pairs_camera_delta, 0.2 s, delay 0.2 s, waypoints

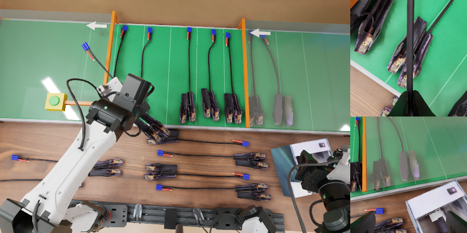R 364 107 575, 17 -56 81, 97 23 -4, 67. L -133 -32 719, -6 -15 99, 78 -63 -5, 6. Camera 858, 2 -25 -97

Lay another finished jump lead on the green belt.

R: position x=+1 y=+1 z=+0 rotation rx=+0.1 ry=+0.3 rz=+0.2 grip=-1 | L: position x=+30 y=-30 z=+4 rotation rx=-0.8 ry=+5.5 rz=+13.7 grip=-6
